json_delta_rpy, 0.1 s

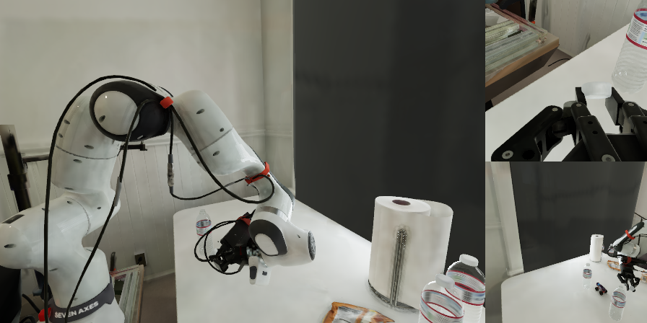R 348 33 95, -56 73 -38, 77 63 8, 28. Camera 228 -561 533, 37 91 -19, 92 -38 -5

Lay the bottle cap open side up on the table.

{"arm": {"position": {"x": -1.3, "y": -2.7, "z": -9.3}, "rotation": {"roll": 0.1, "pitch": 0.8, "yaw": -1.1}, "grip": 0.00}}
